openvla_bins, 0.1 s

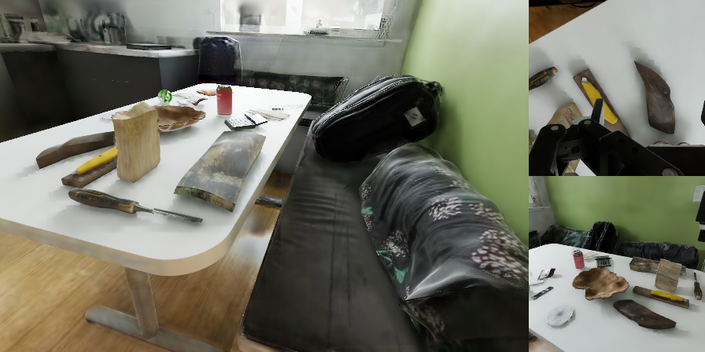R -498 -285 425, -12 87 48, -72 -41 56, 88. Camera 302, 6 -88 -47

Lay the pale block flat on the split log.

134 130 130 127 127 127 255
